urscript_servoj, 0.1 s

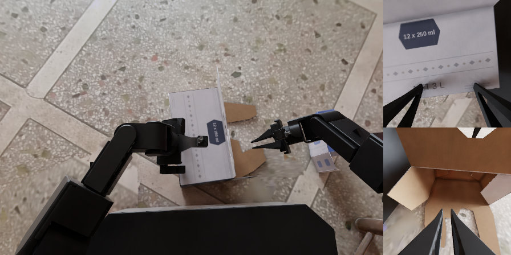R joints -40 31 79 -46 10 48 -52, 364 -169 124, -14 87 -48, 98 18 3, 15. L joints 23 -19 -39 79 23 -60 -63, 352 58 172, -1 -37 -93, -100 4 -1, 99. Camera 226 64 950, 23 -5 -97, -5 -100 4
servoj([-0.7057, 0.5408, 1.3728, -0.8094, 0.1748, 0.8414, -0.9020]) # right
rq_move(217) # right
servoj([0.3981, -0.3260, -0.6738, 1.3812, 0.3989, -1.0510, -1.0942]) # left
rq_move(3) # left

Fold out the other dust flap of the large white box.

servoj([-0.6315, 0.5387, 1.2619, -0.8254, 0.0369, 0.8186, -0.7546]) # right
rq_move(231) # right
servoj([0.3923, -0.3353, -0.6745, 1.3741, 0.3965, -1.0490, -1.1003]) # left
rq_move(0) # left
